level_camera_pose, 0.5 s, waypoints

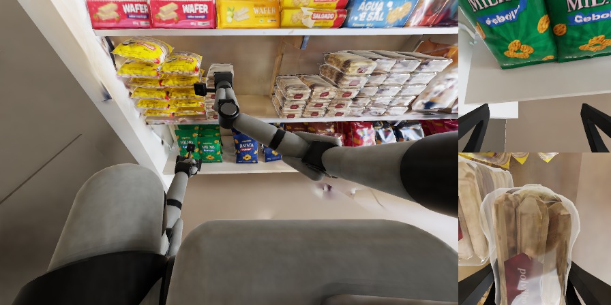R -31 202 622, -11 2 99, 1 -100 2, 50. L -232 621 527, -15 66 73, 97 24 -2, 89. Base. Camera 415, 0 72 70, 100 0 0
R492551406489502599501400502050 L442655382485566573597524498089 B500500500

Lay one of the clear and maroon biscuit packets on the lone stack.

R488552406489502599501400502044
